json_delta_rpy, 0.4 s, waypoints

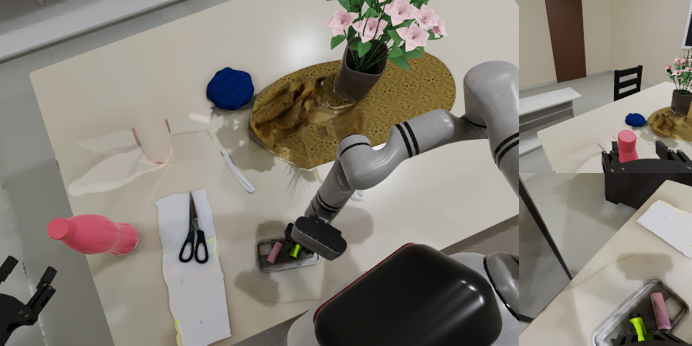R 167 -25 31, -21 45 -87, 90 44 0, 18. L 371 353 336, 62 -69 -37, -75 -66 0, 58. Camera 192 62 873, 20 -14 -97, -57 -82 0

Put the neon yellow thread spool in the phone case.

{"right": {"position": {"x": -0.6, "y": 1.5, "z": -9.3}, "rotation": {"roll": 0.0, "pitch": 0.1, "yaw": -0.1}, "grip": 0.48}, "left": {"position": {"x": 0.1, "y": -0.1, "z": -0.2}, "rotation": {"roll": 0.1, "pitch": 0.0, "yaw": 0.0}, "grip": 0.91}}
